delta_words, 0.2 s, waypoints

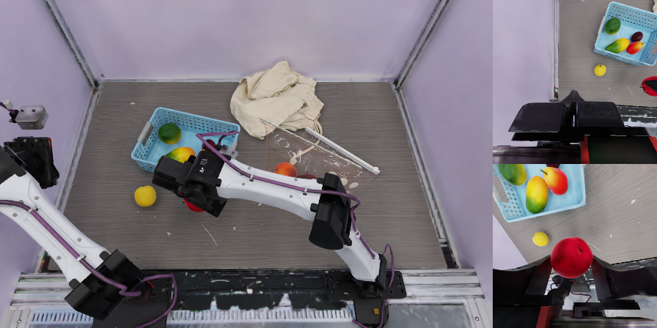R -120 785 376, -6 86 50, 87 29 -40, 78. L -422 642 366, -7 73 68, 100 6 5, 0. Camera 943, 0 86 52, 100 0 0

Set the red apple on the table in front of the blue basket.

R left 1 down 40 away 14 tipnear 5 cw 2 tipleft 2 close 19 L right 0
